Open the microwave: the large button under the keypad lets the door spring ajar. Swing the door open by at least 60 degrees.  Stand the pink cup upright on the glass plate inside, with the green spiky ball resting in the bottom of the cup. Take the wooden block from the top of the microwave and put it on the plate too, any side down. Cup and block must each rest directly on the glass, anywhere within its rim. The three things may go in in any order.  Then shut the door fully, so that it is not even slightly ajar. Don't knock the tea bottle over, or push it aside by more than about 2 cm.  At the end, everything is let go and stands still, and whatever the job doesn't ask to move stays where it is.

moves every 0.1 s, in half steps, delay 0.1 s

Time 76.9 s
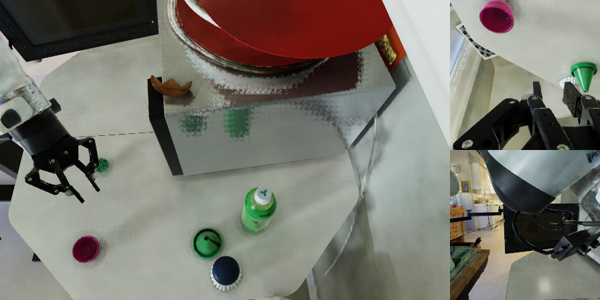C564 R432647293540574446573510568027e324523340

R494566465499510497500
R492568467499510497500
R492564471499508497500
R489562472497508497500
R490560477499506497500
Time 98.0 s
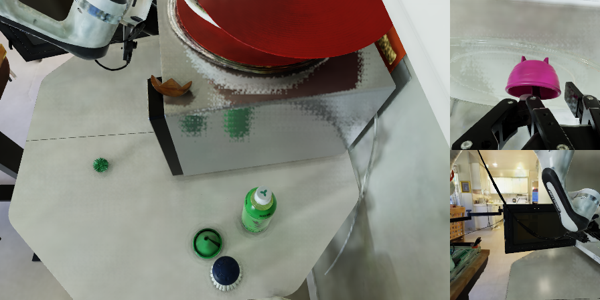C564 R479661415575566508483508598030e357553361

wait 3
R494482498
R486462497
R457458489
R429460483499502504500
R430474481
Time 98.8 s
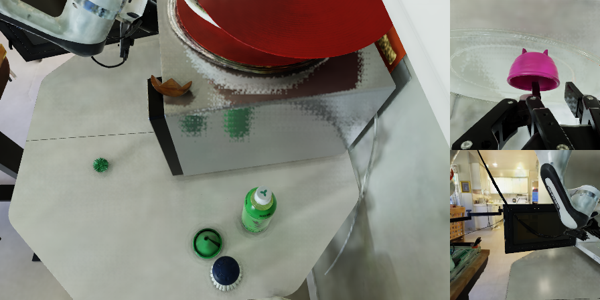C564 R476657415575565508483507598030e355549361

R420480475498504506500
R413482470499504504500
R406480465499506504500
R426482471497506503500
R429474461497510503536
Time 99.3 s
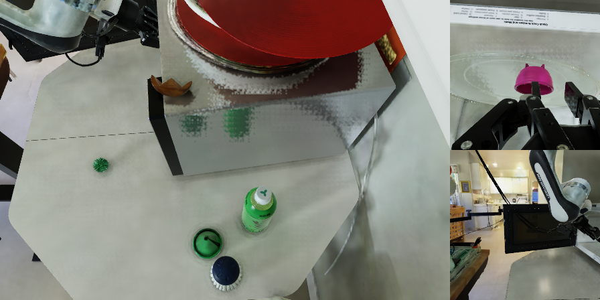C564 R461655410573568507484506599030e347538359

R431468458497514503536
R425462449499518504533
R440466457499516502524
R441468447499520504514
R442470440500524504505
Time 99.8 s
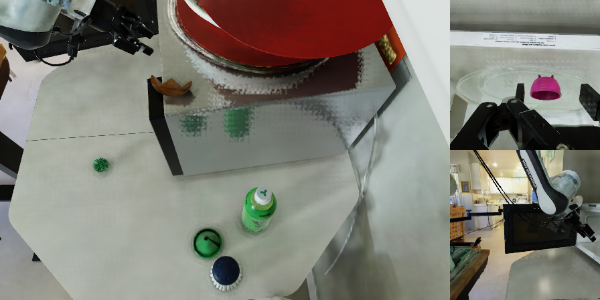C564 R449651403571571503490506599066e338529359

R437472432500526504500
R451476444500522504500
R457482436500522504500
R461490429500524504500
R459496417502526505500
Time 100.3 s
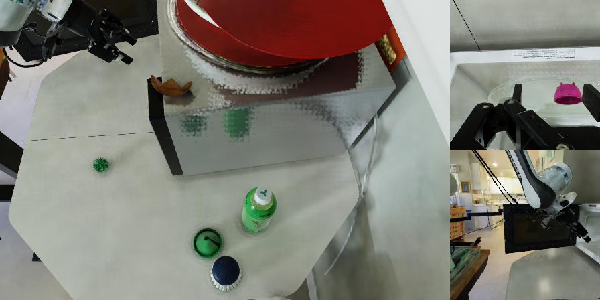C564 R439649392568573495502505600065e330522359

R470496434502522505500
R476502430502522505500
R480508430505522504500
R480514419505522504500
R487512435505518504500
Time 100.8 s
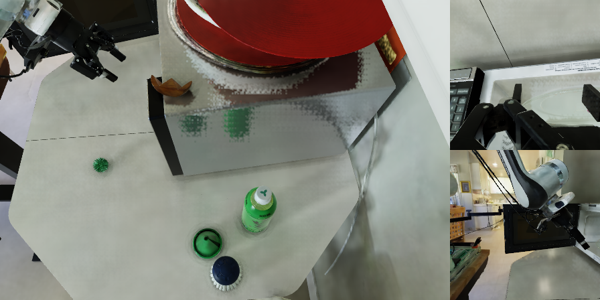C564 R432652378564576487515505599065e326520358

R490514434505518504500
R490516432505518504500
R489520425505518504500
R494516439505514504500
R495520438505514504500
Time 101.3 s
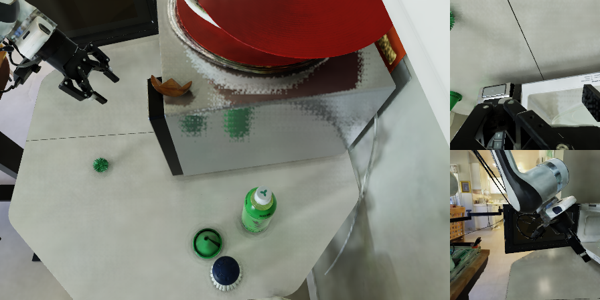C564 R428656364560578480527504596065e325520355

R493524435507516505500
R493530426507518505500
R497528441507514505500
R496532438507514503500
R498534435509514504500
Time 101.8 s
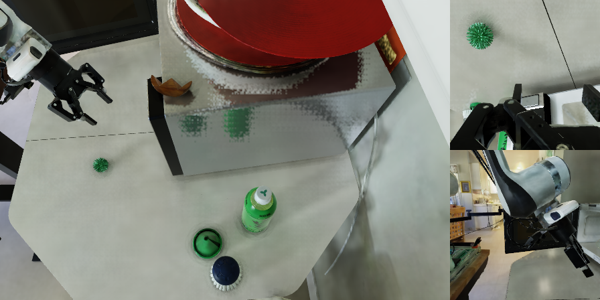C564 R424660351555580475537504593065e325520351

R495536425509516504500
R500530440509512506500
R505530444507512503500
R509528450507510503500
R514526454508510501500
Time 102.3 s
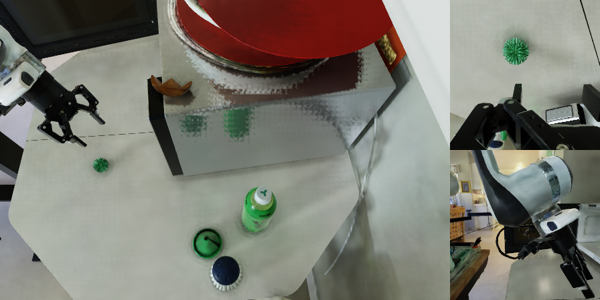C564 R419665338550582472546502589065e325522347

R515524456508508501500
R517522462508508501500
R521518474506504500500
R523516479506504500500
R524514484
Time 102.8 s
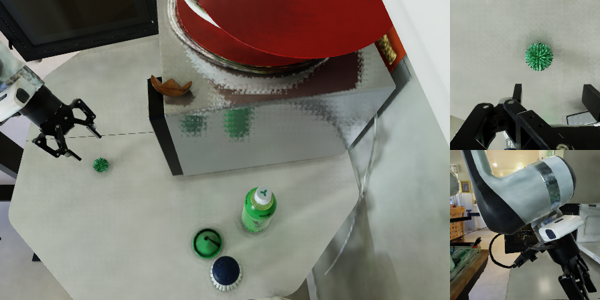C564 R417668331548583470551501586065e326523344

R522514483
R521514480504502500500
R521514478504504500500
R523514481504504500500
R525512486
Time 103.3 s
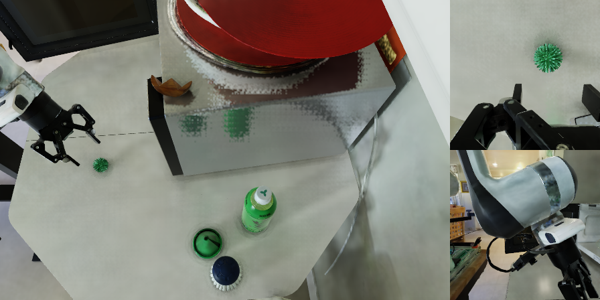C564 R416669328547583470553501585065e326524343

R524510492
R526508495
R525508497
R525508497
R525508497
R522508498
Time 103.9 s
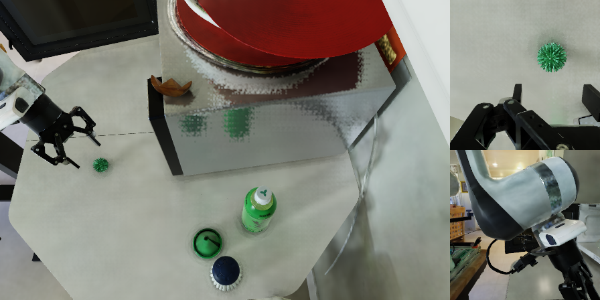C564 R417669327547583470554501584065e327525342

R516508498
R509506499
hold
hold
R497496501
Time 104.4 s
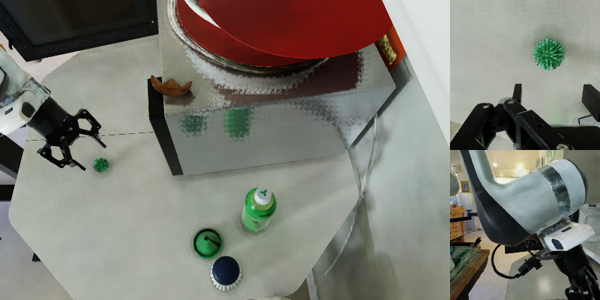C564 R420671327547584471554499584065e329527340

R497494501
R497494501
R497494501
R497494501
R497494501
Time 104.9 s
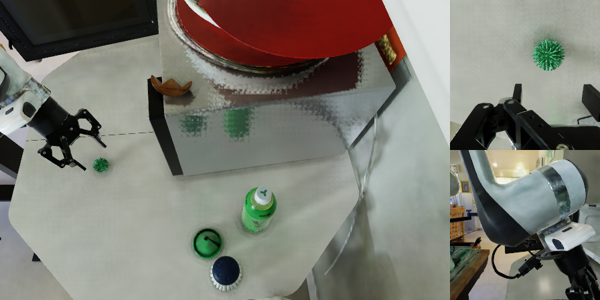C564 R420671327547584471553499585065e329527340

R497494501
R496496500
R496496500
R496498500
R494498500
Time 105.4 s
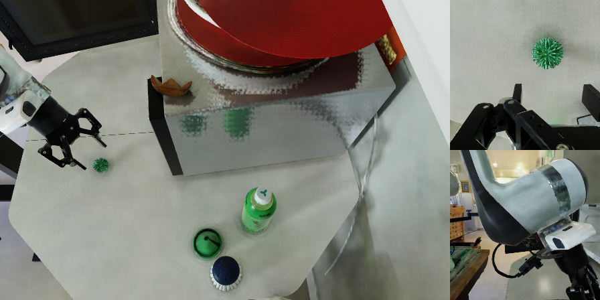C564 R420670327547584471553499585065e329526340

R494500500
R496500499
hold
hold
hold
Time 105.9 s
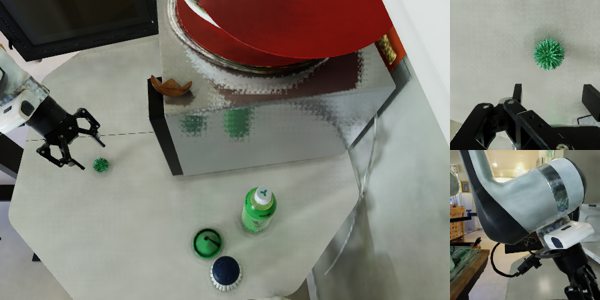C564 R419670327547584471553500585065e329526340

hold
R502522501
R502540501
R502550501
R504558500
R508556501
R514550501
R521542502
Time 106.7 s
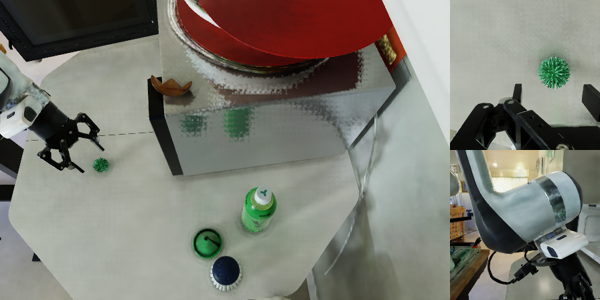C564 R416677327545585471554501584065e331529339

R525536501
R526530500
R526530500
R523530501
R523530501
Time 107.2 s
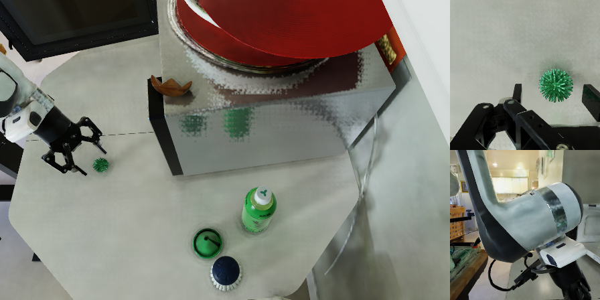C564 R416681328545585471553501584065e333531337

R523526501
R523520501
R523516501
R523514501
R522512500
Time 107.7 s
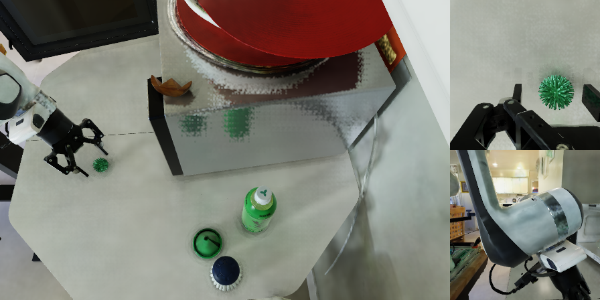C564 R416682328545585471553501585065e334533336

R522512500
R517512500501500496460
R512510498503500499460
R505508498503500499460
R501502496500500500460
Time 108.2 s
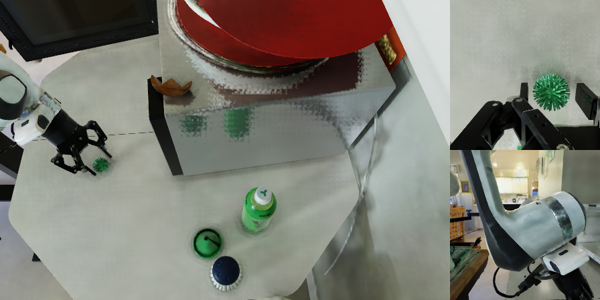C564 R419684328547584471553499585042e335534335

R498500499500500500460
R497496501500500500467
R497496501500498500471
R497496501500498500471
R497496501500500500471
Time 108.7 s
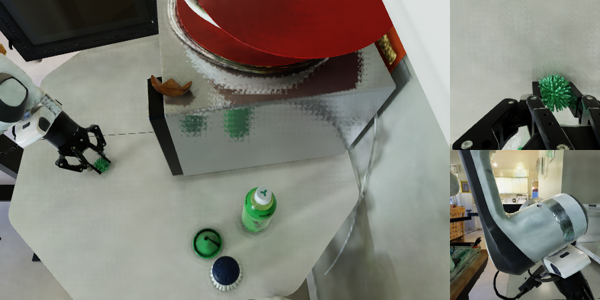C564 R419684328547584472553499585029e335535334

R497496501
R497496501
R497496501
R497496501
R497496501
R497496501
R497496501
R497496501
R496496500
R496498500
R496498500
hold
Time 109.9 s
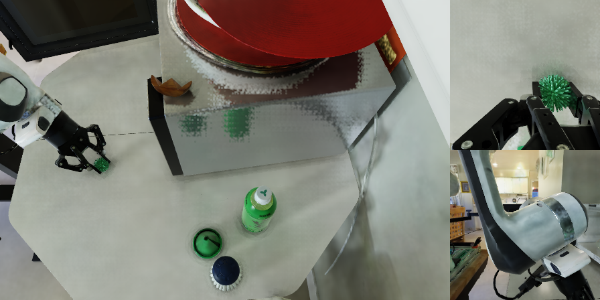C564 R419684328547584471553499585029e335535334

hold
hold
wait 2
R500472500
R500442500
R504402512498494499490
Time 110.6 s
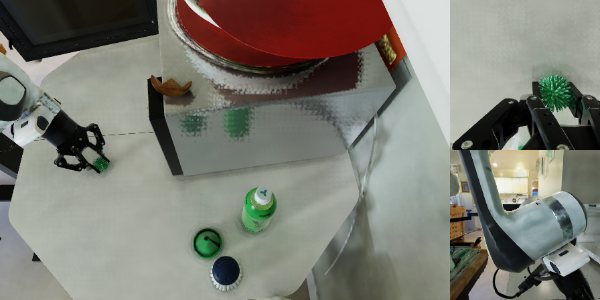C564 R419682328547584472554498584029e333532336

R505372521496488499490
R508384544493480497490
R513408565491476496490
R515438581491474496490
R511468569493480497490
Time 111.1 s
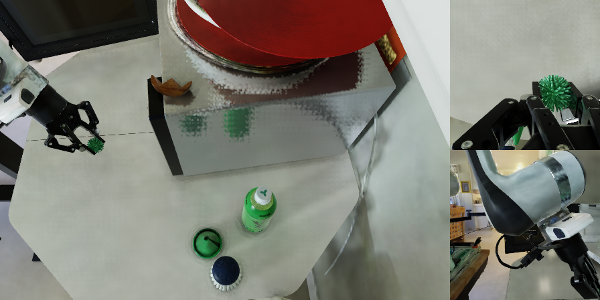C564 R422663336552582475547498588029e326524343

R515478570494480498490
R520478570495480496490
R526474577493476495490
R523478561493480495490
R524474565493478495490
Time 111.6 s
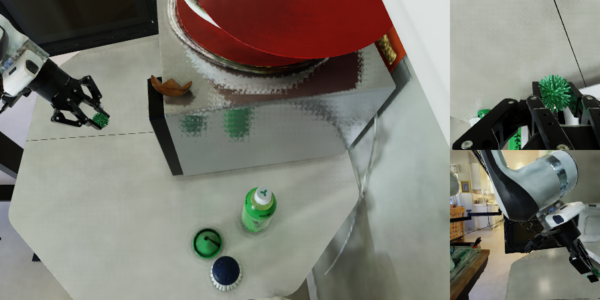C564 R425659350556581480537497593029e325521349

R527472569492476493490
R529468578492472493490
R525474562492478493490
R528472565494476493490
R532470571495476491490
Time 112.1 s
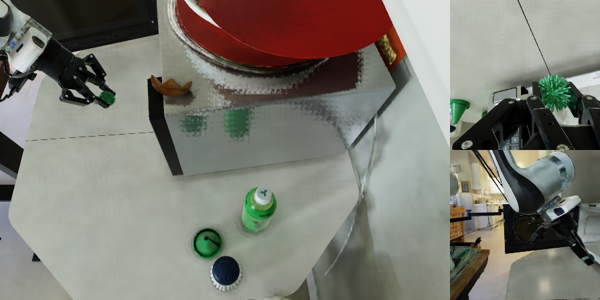C564 R428655363560579486527497596029e324520352

R537466581493472491490
R534470565495476491490
R539470569495476491490
R545470571495474490490
R549470584495472490490
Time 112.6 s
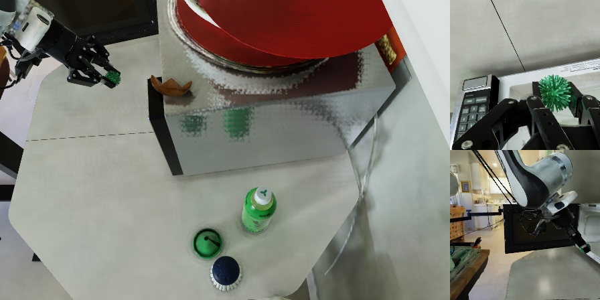C564 R432650375564576491515498599029e324519355

R545476567497476492490
R552484570498476493490
R562490572498472493490
R574496581499468491490
R564502566500474494490
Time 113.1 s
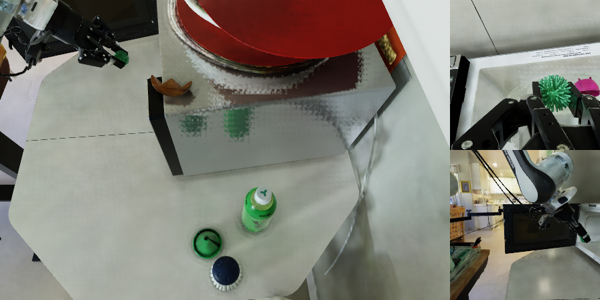C564 R438645387569572499503499600029e326520357

R569512564500474494490
R572518558500476494490
R575518555500476494490
R572518552501478496490
R564518545501480496490
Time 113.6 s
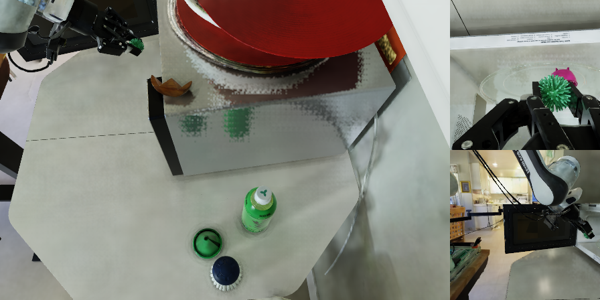C564 R447645396571570506492500600029e332525355

R556518539501482496490
R550518532501484496490
R545516528501484498490
R541516527501486498490
R539514526499486497490
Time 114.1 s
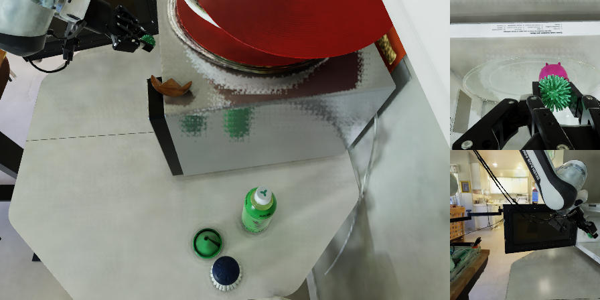C564 R452646400572569511487499599028e337529354

R538514524499488497490
R535514525499488497490
R531514519501488498490
R526514515501490498490
R522514511501492498490
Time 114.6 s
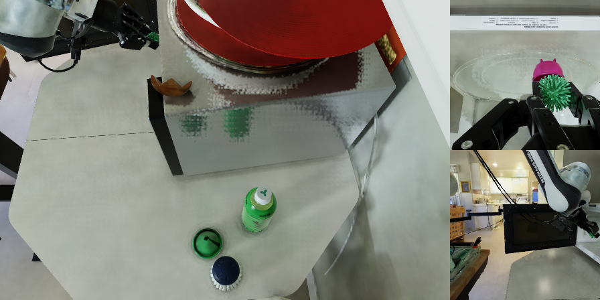C564 R455646402572568513484499599028e340531353

R520512510499492497490
R518512509501492498490
R518510509501494498490
R516510508
R512508507
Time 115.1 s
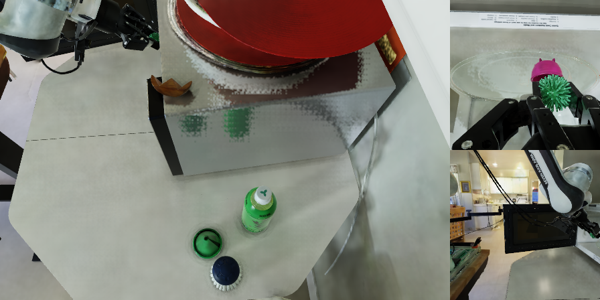C564 R457647403572568514481499598028e341533352

R507504505
R503500503
hold
R498496499
R496496499
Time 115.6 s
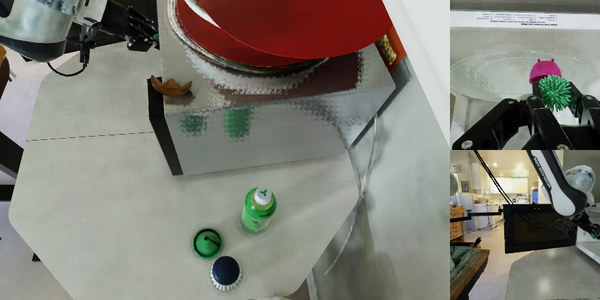C564 R458648404572568516480498598028e343534352

R496498499
R496498499
R496498499
R496498499
R497498497
R497498497
R497498497
R497498497
R497498497
R497498497
R497500497
R497500497
R497500497
hold
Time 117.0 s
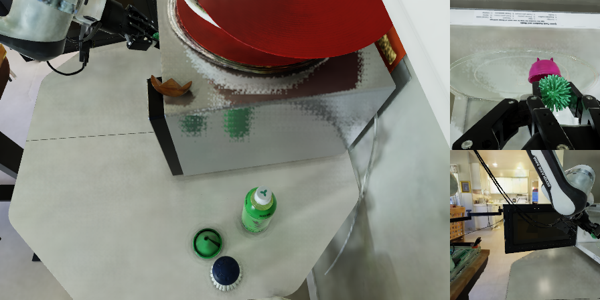C564 R458648404572568515480499598028e342534352

hold
hold
hold
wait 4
R523506507
R548510515501504498490
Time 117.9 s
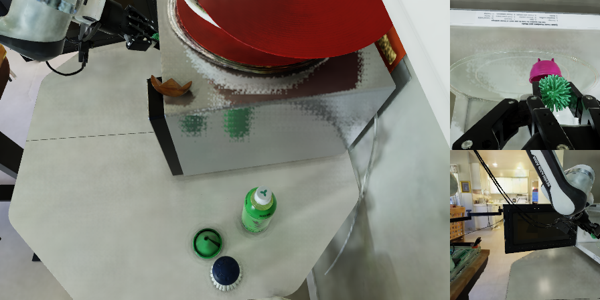C564 R457648403572568515481499598028e343535352

R575516523
R593522532500502494490
R596532534500502494490
R581536530
R570542523
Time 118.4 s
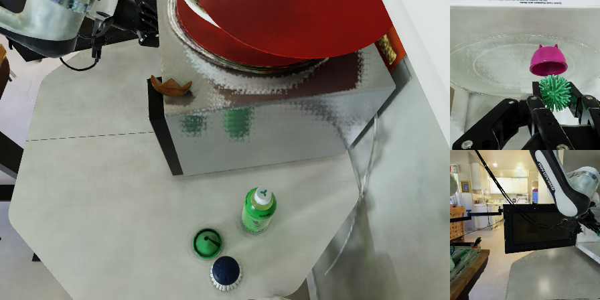C564 R468648407574566513484499599028e347539355

R562542518
R557538514
R551536514
R544532513
R538530513
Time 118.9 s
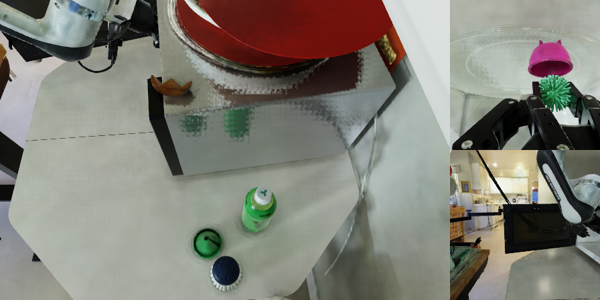C564 R474651408574566513484499599028e352545355

R535530514
R533530513
R532532512
R528532511
R522528509
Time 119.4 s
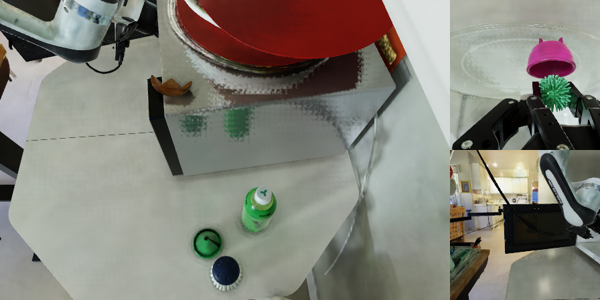C564 R478653409574566513484499599028e354548356

R519524507
R517522507
R517520507
R515520506
R513518505
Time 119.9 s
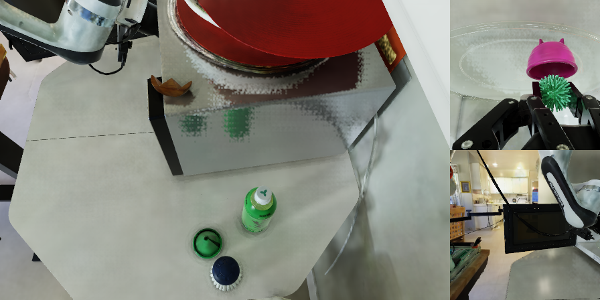C564 R479654410574566513484499599028e355550356

R509514504500500500517
R506508502501500498517
R504502501501500498517
R502496501501500498511
R500492500
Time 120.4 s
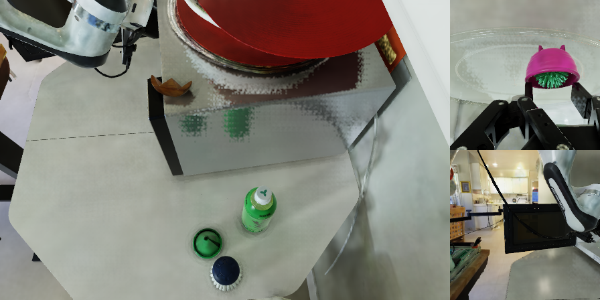C564 R480657410574566513484499599045e357553356

R497492501
R497494501
R496496500
R496496499
R496496499
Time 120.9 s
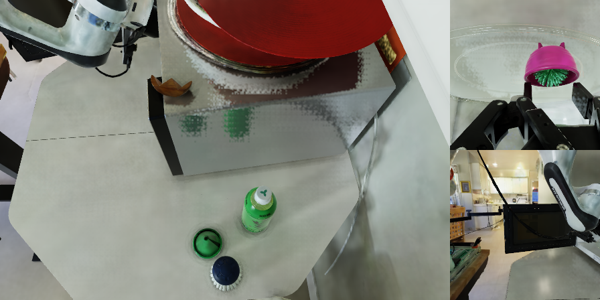C564 R480657411575565513483499598045e357553356

R497498497
R498498495
R498498495
R496498494
R497500497
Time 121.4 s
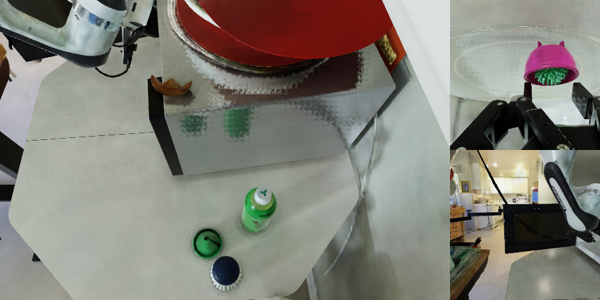C564 R481656410575565513483499599045e357553356

R496500499
R496500500
R496500500
R496500500
hold
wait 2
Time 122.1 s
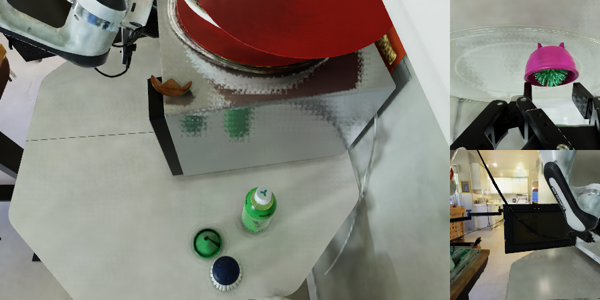C564 R480656410575565513483499599045e356552356

hold
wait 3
R493484497
R486464497
R459460490499500502500
R431462484499500504500
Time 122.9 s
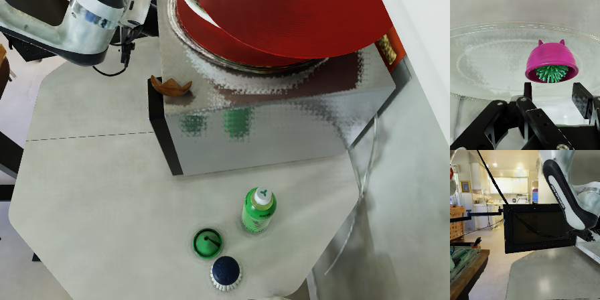C564 R479654410575565513483499599045e354549355

R435476485
R423484478499502504500
R416488473499502504500
R406488471
R428488476
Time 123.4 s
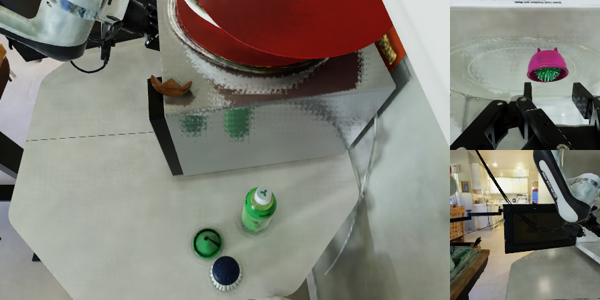C564 R466651407573567513484499599045e348540353

R429482468499506502508
R429478461498508499508
R421474456499510497506
R439476465499508497500
R442468456499510497500
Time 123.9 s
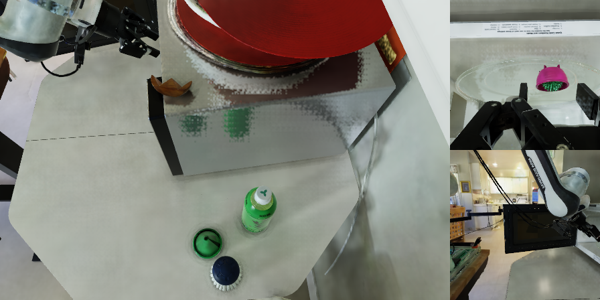C564 R452650400573568510488499599054e339531351

R447460449500512496500
R444452441500514496500
R457458455500510496500
R462440438498512495500
R466422422500514494500
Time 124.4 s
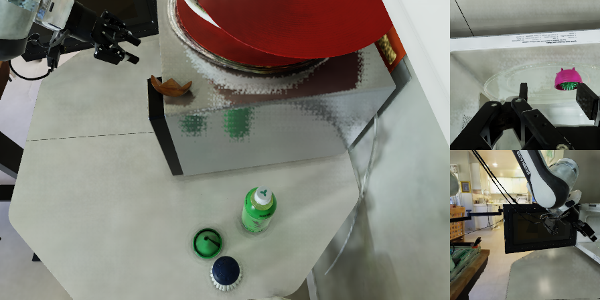C564 R443645390574567504496499600054e329523352

R479400406500516494500
R488386394500516494500
R501376395500516494500
R507372400502514494500
R518376404503514497500
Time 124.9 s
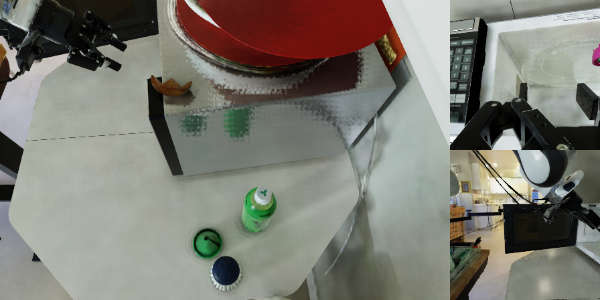C564 R441629370577564494507501600054e317516356

R533376406503514497500
R554378407503512497500
R569384411504508495500
R588394419504506495500
R603402424504504495500
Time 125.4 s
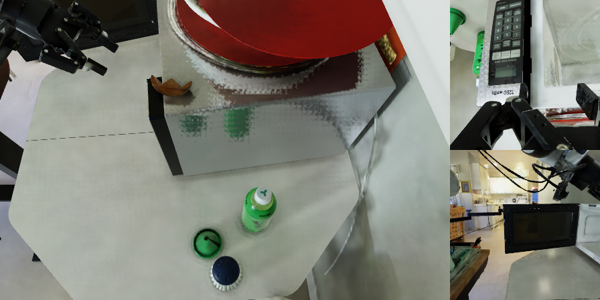C564 R447609349577562483521501598054e310513358

R606420445
R599442466503496497500
R590460480503492497500
R581470487503492497500
R572474487501494496500
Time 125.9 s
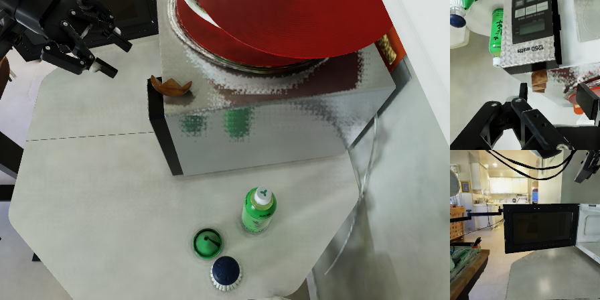C564 R459599339576562480526500597054e312514355

R566476490501494496500
R560476489500494496500
R557478492500496496500
R554478493500496496500
R552478493
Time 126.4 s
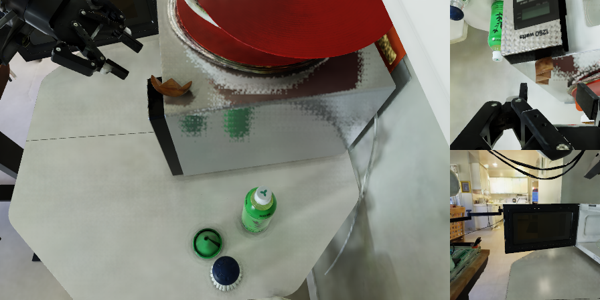C564 R463597337576561480526500597054e315515352

R552478493
R552480495
R546484499
R542486502
R539486505
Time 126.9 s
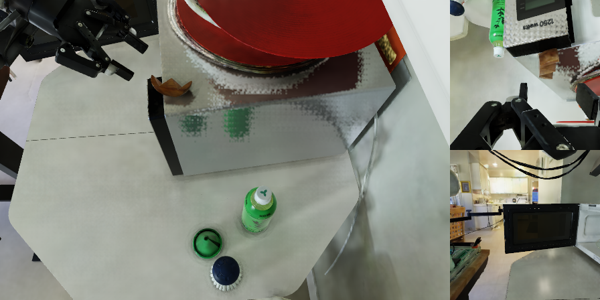C564 R466596335576561480526500597054e316516351

R537486504
R536486506
R535486505
R533488504
R523494502
